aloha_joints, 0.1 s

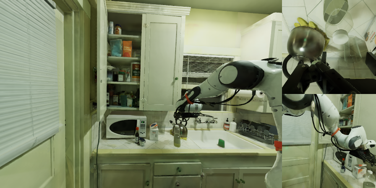R joints -23 16 1 -112 0 162 -1, 687 -272 290, 49 -19 -85, 36 93 0, 70. Camera 14 460 585, 91 -40 -5, -40 -92 3
[-0.403, 0.286, 0.026, -1.960, 0.008, 2.831, -0.023, 0.80]

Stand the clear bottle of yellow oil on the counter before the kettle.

[-0.397, 0.298, 0.019, -1.940, 0.001, 2.808, -0.009, 0.80]
